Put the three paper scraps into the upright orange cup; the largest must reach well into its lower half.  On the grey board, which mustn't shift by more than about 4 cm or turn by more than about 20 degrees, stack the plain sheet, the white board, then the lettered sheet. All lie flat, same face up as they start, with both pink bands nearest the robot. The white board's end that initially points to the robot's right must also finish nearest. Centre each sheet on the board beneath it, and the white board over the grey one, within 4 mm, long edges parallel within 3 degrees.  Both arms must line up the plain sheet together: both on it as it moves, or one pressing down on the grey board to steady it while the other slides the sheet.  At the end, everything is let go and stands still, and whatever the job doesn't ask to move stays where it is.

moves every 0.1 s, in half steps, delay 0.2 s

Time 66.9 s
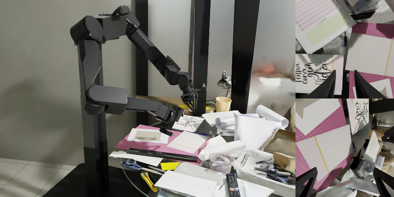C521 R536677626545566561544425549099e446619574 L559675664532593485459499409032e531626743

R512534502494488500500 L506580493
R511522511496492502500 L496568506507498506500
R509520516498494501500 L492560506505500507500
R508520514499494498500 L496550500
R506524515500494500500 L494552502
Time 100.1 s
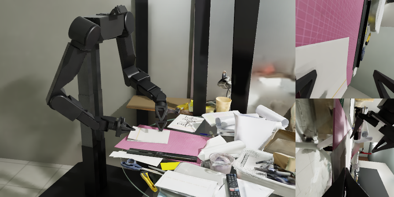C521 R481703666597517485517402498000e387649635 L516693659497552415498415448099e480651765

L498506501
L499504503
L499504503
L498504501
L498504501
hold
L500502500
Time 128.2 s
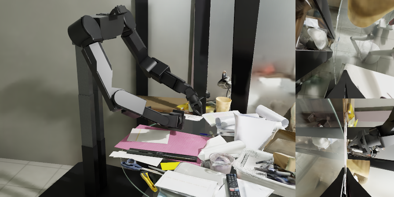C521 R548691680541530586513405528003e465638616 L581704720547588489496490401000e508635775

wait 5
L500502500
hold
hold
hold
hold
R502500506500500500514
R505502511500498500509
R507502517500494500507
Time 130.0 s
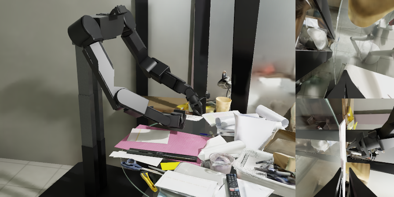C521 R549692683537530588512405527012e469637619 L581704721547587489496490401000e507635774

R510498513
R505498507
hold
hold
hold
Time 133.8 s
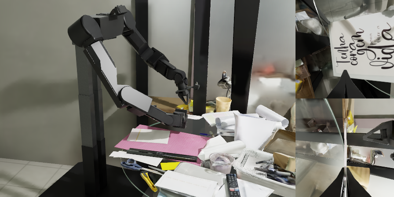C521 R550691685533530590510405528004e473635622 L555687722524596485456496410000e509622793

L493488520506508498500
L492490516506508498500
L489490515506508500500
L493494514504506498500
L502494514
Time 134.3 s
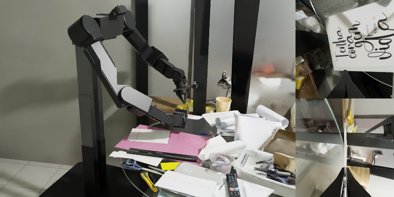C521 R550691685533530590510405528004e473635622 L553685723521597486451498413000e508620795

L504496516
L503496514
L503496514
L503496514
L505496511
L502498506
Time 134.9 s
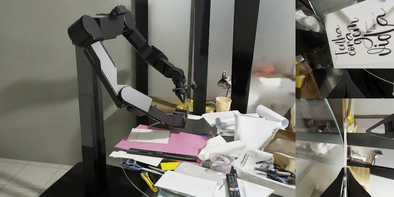C521 R550691685533530590510405528004e473635622 L552684724521597486450498414000e508620796

hold
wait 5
R472492496506506500497 L493478494495498504540
R444482495514512497497 L487458490488496507540
R418476495519512492497 L485444484482494509540
R431486489511522495497 L483450479480494510540
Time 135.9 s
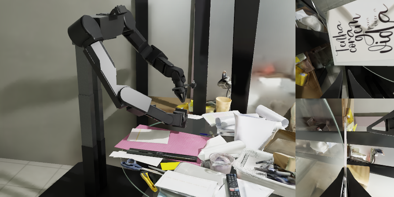C521 R547689686537527589509404525004e467637619 L551681724520597483451495413029e507619798

R458474491509532494497 L478454466477494512540
R463462493507534491497 L477470464475492512540
R457466489505534491497 L481482464475492512528
R444476484505534496497 L481494463476492514514
R443478478505534496497 L478496451474492515500
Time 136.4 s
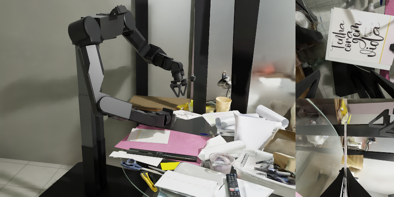C521 R536687681562521576513402517004e444645612 L547672720512594468458476412096e504619800

R440472475505534496497 L472500442471492514500
R438472474505536496497 L472502442471492514500
R429476475504534494497 L469506444474492517500
R425484474505532496497 L473508444474492515500
R448488484503520497497 L481506458480494510500e475538476
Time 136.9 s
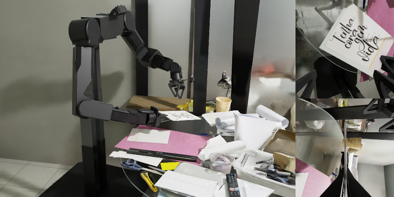C521 R522684674584518551515402510004e422648611 L541672710505587450468455417099e499625799

R448492484501516497497 L484510470487494512500
R445490475501518493497 L487510468485494510500
R426496472502518495497 L485510463481494512500
R441512483501510502497 L487512473489494511500
R448504482500510500497 L489514472489494509500
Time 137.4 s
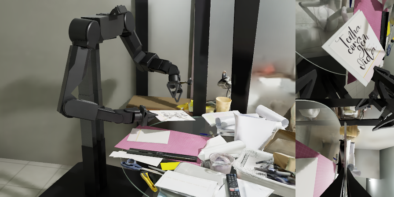C521 R508683668593514535513401505004e405647612 L537673702502579439474441423099e494631795

R448492473500516494497 L486512465484494509500
R426502472501518497497 L477518460482494514500
R440514485501510502497 L481514469487496512500
R448508484500512500497 L485514469487494512500
R446502472500520496497 L482514460483492511500
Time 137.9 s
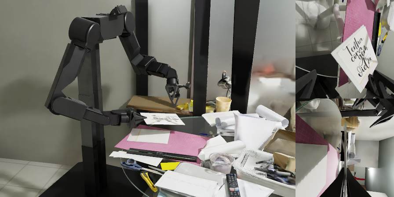C521 R493685664596514524514401502004e392644614 L534675696500573432480433428099e489636791

R429512473500520500497 L474520452482494514500
R431540489499522503497 L471522449481494516500
R451548490497526499497 L479520453482492514500
R464554495501524502497 L478520457484492513500
R479532506503512503497 L482514473489496511500
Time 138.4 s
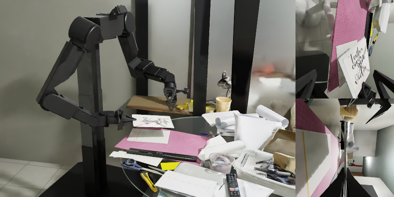C521 R481687658600508505508400502004e383642618 L530678688499564423488423437099e485641787

R489530509499510503497 L488510477490496508500
R498528505497514499497 L493508477490496508500e479518476
R501530513502514499497 L487510473489496511500
R501526513503510501497 L487510473490496508500
R502522504498508501497 L490508480494496507500
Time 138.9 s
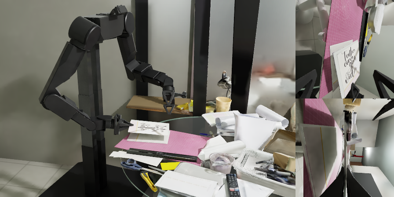C521 R479694660600507493507400499004e382645627 L527680683497558418493418443099e480644783

R505516502497508499497 L492506481494496507500
R506516504500508500497 L491504478491496506500
R507514506502508499497 L489506479492496507500
R506512504501506497497 L491508482492498507500
R505508502 L494504485494498507500
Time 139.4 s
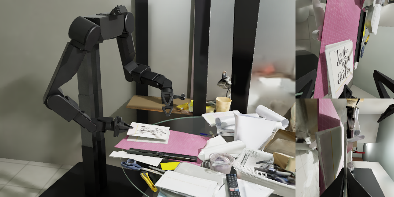C521 R478698661599508487508400498004e384647632 L525681680498555417495417445099e478646780

R506504498 L498504490498498505500
R504500498 L497500488
R504498500 L497498488
R504498500 L497498488
R504498500 L498500490
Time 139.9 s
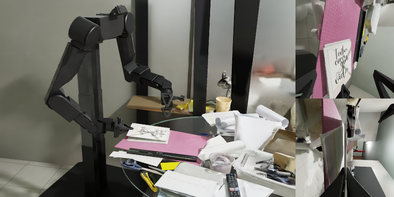C521 R478700662599507486507400498004e385648634 L525682680497554416496416446099e477646780

R504498500 L500500496
hold
hold
hold
hold
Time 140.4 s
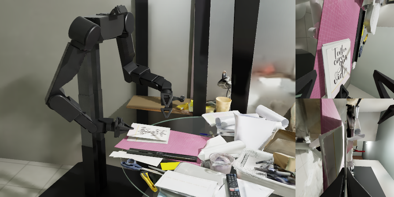C521 R479699662599507486507400499004e386648634 L524682679497553415497415447099e477647778

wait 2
R499500498 L501500470
R500502496 L497504441
R500502494 L497500441
R500502494 L499496438
R499502492 L503504438
R499502492 L500502446
R498502490 L496498441
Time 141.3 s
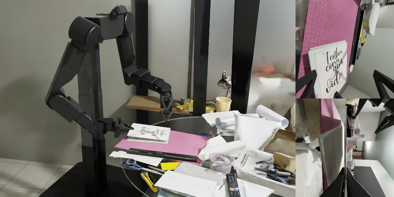C521 R479699661599506486506400499004e386648634 L524684667498553415499415447099e478650769

R498502490 L500508452
R495504489 L501508448
R496504491 L499500461
R496504491 L498508475
R496502491 L499514481
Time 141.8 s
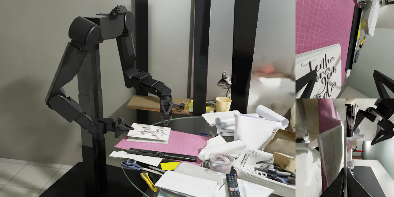C521 R479699661599506486506400498004e386648634 L522684654497552414499414448099e480652759

R498502490 L497514477
R498502490 L499508477
R498502490 L501506482
R499502492 L502506484e498502484
R497502493 L500506483e497502482
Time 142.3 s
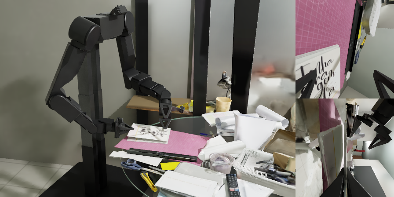C521 R480700661599506485506400498004e386648634 L521687651497552415500415448099e480653756

R497502493 L499502481
R497502493 L504504490
R498502494 L507504497
L507500497
L507494497
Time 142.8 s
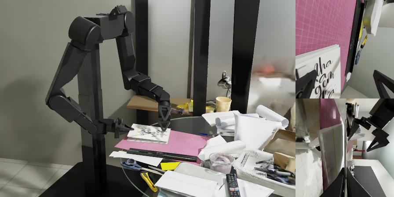C521 R479700660599506485506400498004e386648633 L520689648496553415500415447099e480654753

L507494497
L507494497
L507494497
L506494498
L504496498
hold
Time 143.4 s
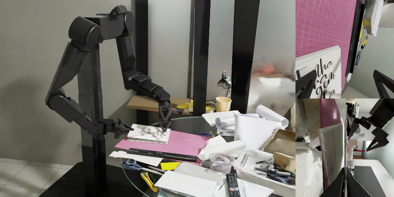C521 R479700660599507485506400498004e386648633 L521689648497553415499415447099e480653753

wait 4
R497500499
R497502497
R497504497
R497504497
hold
hold
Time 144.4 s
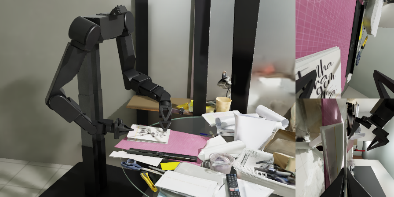C521 R479700659599507485506400498004e386648633 L521689648497553415498415447099e480653752

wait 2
R502500499 L500506500
R504500500 L500514500
L498514501
R501502502 L498516501
L497512499
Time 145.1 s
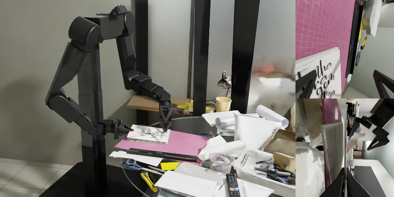C521 R479700659599506485506400498004e386648632 L521689648497553415497415448099e480653752

R501504502 L497514499
R502502504 L496514500
L497512499
L497510497
L497508497
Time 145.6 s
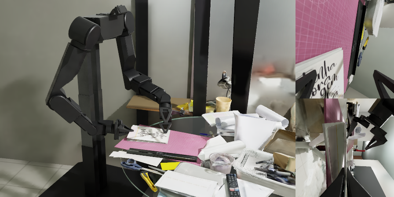C521 R479701658599506486506400499004e387648632 L522692648497553415498415447099e480653752

L497504497
L495504498
L495504498
L495502498
L495502498
L495502498
L497502499
hold
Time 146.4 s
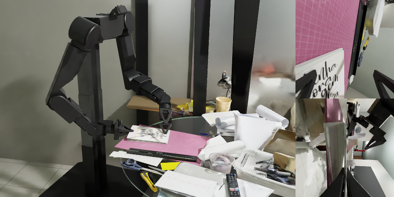C521 R479701658599507486506400499004e387648632 L522692648497553415498415447099e480653752

hold
L498502501
L498504501
L498504501
L498504501
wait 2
R500500500500500500514
R500500500500500500508
R500500500500500500506
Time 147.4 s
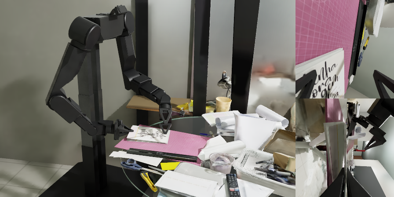C521 R479701658599507485507400499005e387648632 L521692648497553415497415447099e480653752

hold
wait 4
R494498502
R488498503
R480498504
R472500505
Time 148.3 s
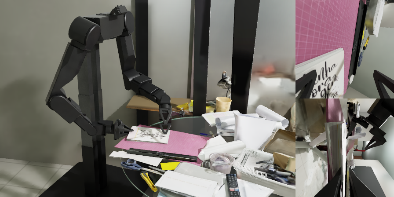C521 R479701658599507485506400499012e387648632 L521692648497553415498415447099e480653752

R465504505
R465504504
R468492500
R467480498
R478462498
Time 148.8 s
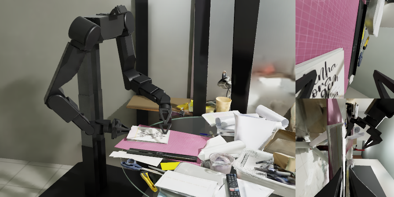C521 R475701660599506485506400498012e384647633 L521692648497553415497415447099e480653752

R488458492
R495456489
R496464491
R493472492
R493478492
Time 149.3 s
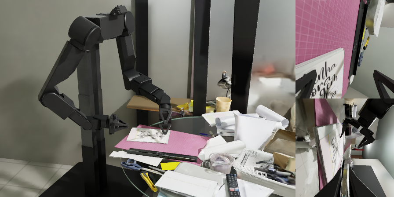C521 R472693661599506485506400497012e378644632 L521693648497553415498415447099e480653752

R493480492
R492482490
R493482492
R491484493
R491490493
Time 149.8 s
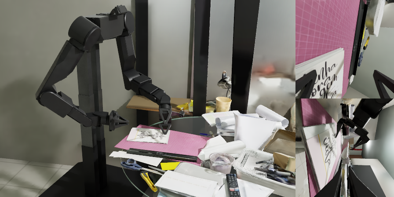C521 R472689661599506485506400497012e375642631 L521693648497553415498415447099e480653752

R491496493
R492500490
R493500492
R492500490
R493500492
R493500494
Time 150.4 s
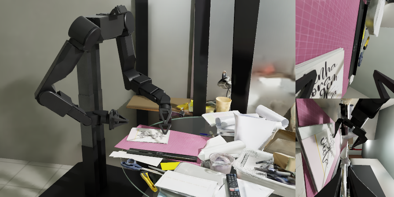C521 R472687660599506485506400497012e375641631 L521693648497553415498415447099e480653752

R496500500
hold
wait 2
R516502485502500514500 L500498500498500501491
R532504472504500531500 L500498500498500501491
R544484465507502527500 L500496500500500500495
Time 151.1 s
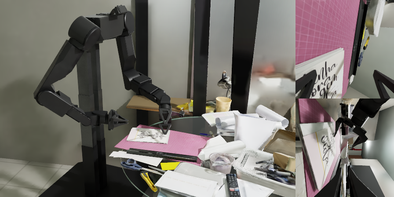C521 R472690660598513486513401499012e374641629 L521693648497553415498415447096e480653752

R551474466508502525500 L500494500
R554478469506502526500 L499486498
R562474462505502524500 L501478497
R560474463506502521500 L485476521491500499500
R556474467506500519500 L469480545484500498500
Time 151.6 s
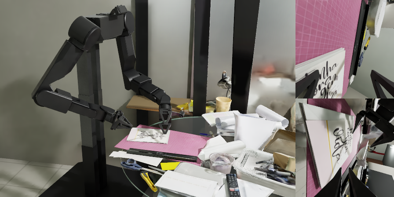C521 R478693652589543486543410494012e374639623 L521693648497554416499416446090e480653753

R540482477503500514500 L465500557489500500500
R539482480503502512500 L465512568493498503500
R534494482505502522500 L467496563485498500500
R536488483503502514500 L471496555487498501500
R552488479505502511500 L470516558494500502500
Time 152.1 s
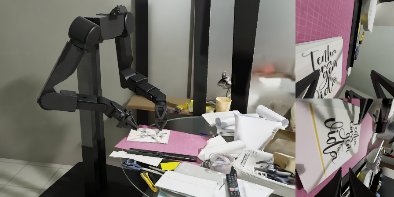C521 R485693646575565488565424491012e383642619 L513689657496542409497409458090e472653762

R547506483506502519500 L475514551493500499500
R553502483503502514500 L477520550496498502500
R548510491504502509500 L485520536
R532526498505502511500 L497510519
R525530503505504511500 L501502508
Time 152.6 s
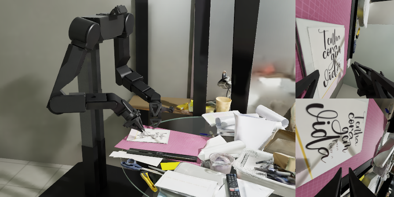C521 R493693641567574489573433490012e392645616 L508691666496537407498407463090e465652771

R524522501504504509500 L501502508
R522516502505502507500 L501502508
R522512502504502505500 L501502508
R520512503502502506500 L499502507
R522514506504500505500 L499502507
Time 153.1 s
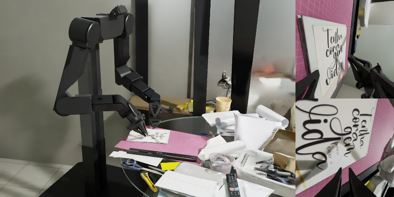C521 R497698639560580489579440488012e399648617 L508691667497537407498407463090e465651772

R522512506504500505500 L497502503
R517510504
R515504509
R510502509
R510500509
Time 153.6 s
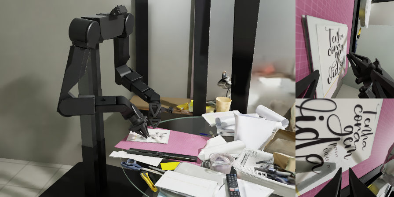C521 R499701638557582490581442489012e403649617 L507692668497537407499407463090e464651772

R510500509
R509500507
R506500504
hold
hold
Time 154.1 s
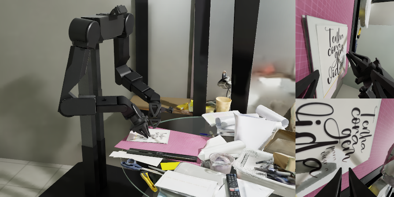C521 R500701639557582490581442488012e404649618 L507692668497537407499407463090e464651772

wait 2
R501504502
R501508502
R500508500
R499508498
R500506500
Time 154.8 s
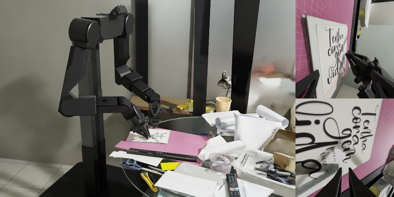C521 R500702639556582490581443487012e404649618 L507692668497537407499407463090e464651772

R498506501
hold
hold
hold
hold
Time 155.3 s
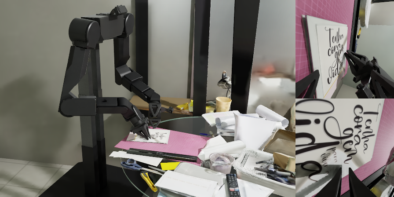C521 R500703639557582490581443486012e404649618 L507692668497537407499407463090e464651772

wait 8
R498502501
hold
hold
hold
hold
R498502501
R500502504
R500502506
R501502508
R501500508
R500500506
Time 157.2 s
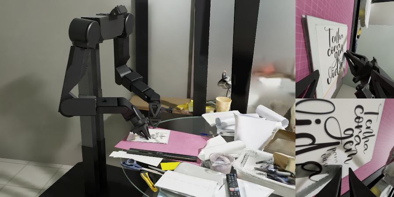C521 R500703639557582490581442487011e404649618 L507692668497537407499407463090e464651772

R500500506
R500500506
R500500506
R500500506
hold
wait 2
